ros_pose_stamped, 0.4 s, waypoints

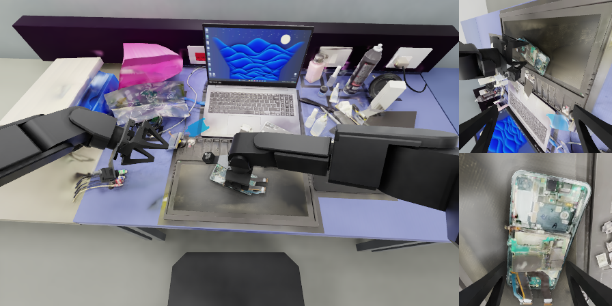R 470 -2 32, 1 1 -100, 97 -23 0, 67. L 484 216 165, -1 -77 -64, 1 64 -77, 86. Base. Camera 218 27 616, 50 0 -86, 0 -100 0
right_pose: {position: {x: 0.4702, y: -0.0022, z: 0.0324}, orientation: {x: -0.784, y: -0.621, z: -0.005, w: 0.001}}
right_gripper: {position: 0.0666}
left_pose: {position: {x: 0.4842, y: 0.2156, z: 0.1649}, orientation: {x: -0.006, y: -0.906, z: 0.423, w: 0.002}}
left_gripper: {position: 0.0863}
base: {forward: 0.0000, left: 0.0000, turn_left: 0.000}

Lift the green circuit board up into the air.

right_pose: {position: {x: 0.4739, y: -0.0011, z: 0.0290}, orientation: {x: -0.786, y: -0.619, z: -0.002, w: 0.005}}
right_gripper: {position: 0.0663}
left_pose: {position: {x: 0.4843, y: 0.2155, z: 0.1650}, orientation: {x: -0.011, y: -0.903, z: 0.429, w: -0.002}}
left_gripper: {position: 0.0865}
base: {forward: -0.0006, left: -0.0002, turn_left: -0.001}
